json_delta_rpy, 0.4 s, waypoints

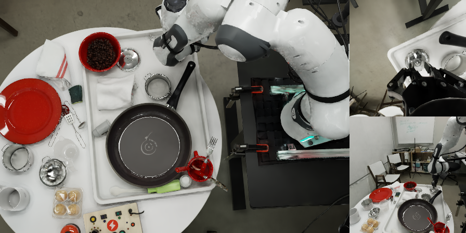R 395 -341 75, 0 0 -100, 37 93 0, 41. Camera 444 244 1497, -2 -22 -98, -100 8 0

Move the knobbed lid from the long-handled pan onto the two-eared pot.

{"arm": {"position": {"x": 0.9, "y": -1.2, "z": -13.7}, "rotation": {"roll": 0.0, "pitch": -0.2, "yaw": 0.0}}}
